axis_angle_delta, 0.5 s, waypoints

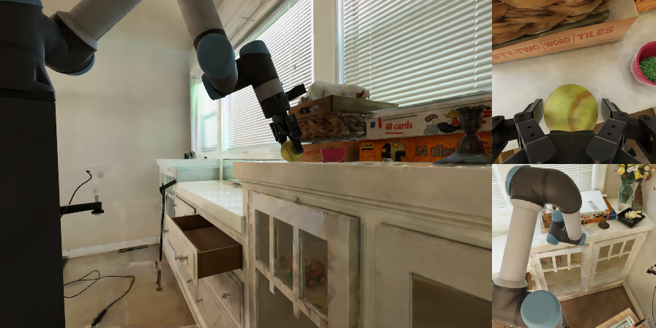R 572 -334 36, 33 -19 -93, -50 -87 0, 70. Camera 23 -746 21, 67 74 -3, 74 -67 -2

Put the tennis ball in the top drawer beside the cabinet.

position: 0.0 0.1 0.0; rotation: -0.07 -0.97 0.23 0.2; gripper: 1.9
